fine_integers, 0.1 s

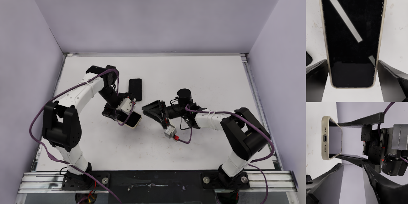R 257 40 183, -22 97 -13, -1 13 99, 30. L 281 157 131, -24 -44 -87, -86 50 -2, 75. Camera -165 3 966, 52 1 -86, -1 -100 -1
25665,3971,18289,2335,-22345,-19639,3027,28113,15734,13147,13268,-23199,3781,7546

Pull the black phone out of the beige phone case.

25663,4908,16752,1958,-22235,-19577,3026,28113,15735,13146,13277,-23209,3782,3557
